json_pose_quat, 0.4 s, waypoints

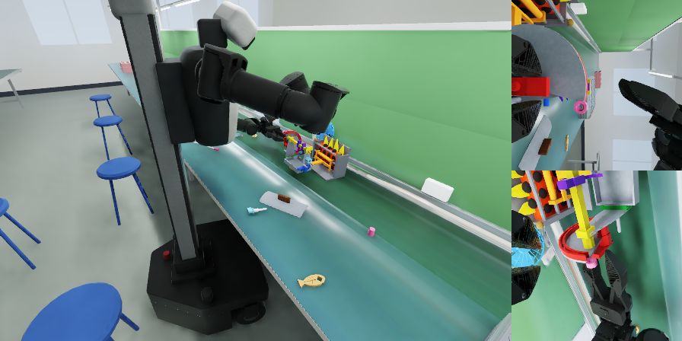R 399 76 262, 38 61 -70, -30 79 53, 18. L 385 141 145, 16 -99 3, -99 -16 -1, 28. Camera -78 -940 647, 23 83 -51, 96 -27 0
{"right": {"position": [0.399, 0.076, 0.262], "rotation": [0.234, -0.084, 0.917, 0.311], "gripper": 0.018}, "left": {"position": [0.385, 0.141, 0.145], "rotation": [0.463, 0.529, -0.451, 0.550], "gripper": 0.028}}

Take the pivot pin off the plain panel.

{"right": {"rotation": [0.234, -0.084, 0.918, 0.310], "gripper": 0.019}, "left": {"position": [0.384, 0.150, 0.146], "rotation": [0.462, 0.529, -0.451, 0.552]}}
